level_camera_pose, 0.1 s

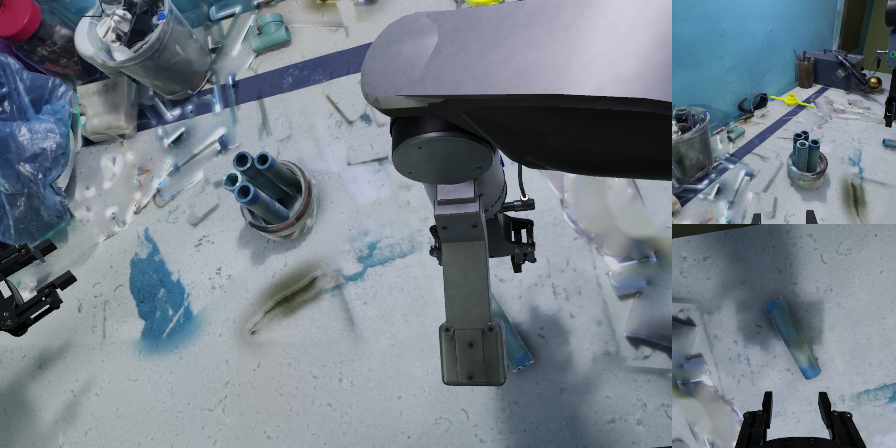R -58 606 136, -1 99 -13, -100 0 6, 44. L -502 524 145, 70 36 61, 65 0 -76, 43. Camera 685, -32 91 28, 94 33 0
R486652284499599487400500506044 L375631286570536561565500424043

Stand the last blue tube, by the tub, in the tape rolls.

R486653282501600494400500491044 L375631286570537561565500424044
